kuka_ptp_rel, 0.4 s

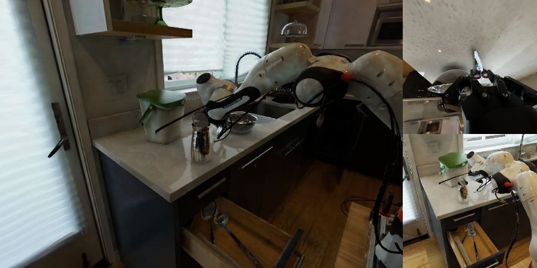R joints 5 50 -16 -66 -29 127 90, 807 -201 55, 18 -60 -78, 97 22 5, 43. Camera 167 664 419, 62 -69 -37, -74 -67 1

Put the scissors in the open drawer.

PTP_REL {A1 -0.21, A2 1.16, A3 -0.22, A4 1.28, A5 -0.04, A6 0.18, A7 0.40}
